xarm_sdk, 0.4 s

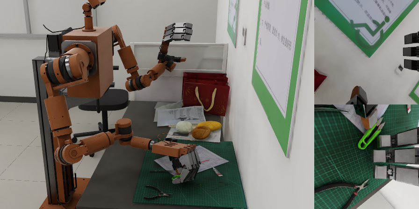R 481 -356 15, -7 -6 -100, -31 95 -4, 24, tips -136 -56 128, -133 -93 123, -99 -111 121, -77 -136 109. L 460 401 409, 93 2 -38, 38 -2 92, 121, tips -131 38 143, -217 178 106, -191 209 105, -162 233 93. Camera 517 -1776 866, -10 93 -34, 99 10 0
right.set_servo_cartesian([481.1, -356.1, 14.7, -178.0, -4.6, -162.2])
right.set_gripper_position(178)
right.move_thumb(-135.9, -55.5, 128.0)
right.move_index(-132.9, -92.9, 122.8)
right.move_middle(-98.7, -110.9, 121.5)
right.move_ring(-77.2, -136.0, 108.7)
left.set_servo_cartesian([460.4, 400.6, 409.5, 112.3, -1.7, 90.5])
left.set_gripper_position(850)
left.move_thumb(-131.1, 38.2, 143.1)
left.move_index(-216.9, 178.4, 106.4)
left.move_middle(-191.2, 208.6, 104.9)
left.move_ring(-161.9, 233.3, 92.9)

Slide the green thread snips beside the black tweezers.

right.set_servo_cartesian([477.1, -358.1, 14.4, -178.4, -4.6, -163.3])
right.set_gripper_position(172)
right.move_thumb(-135.9, -55.3, 128.2)
right.move_index(-133.1, -93.2, 123.1)
right.move_middle(-97.9, -110.2, 121.3)
right.move_ring(-77.2, -135.9, 108.6)
left.set_servo_cartesian([460.9, 403.4, 410.0, 112.3, -1.9, 90.6])
left.move_thumb(-131.5, 37.7, 143.3)
left.move_index(-216.1, 177.8, 107.2)
left.move_middle(-190.6, 208.1, 105.5)
left.move_ring(-161.6, 233.1, 93.2)
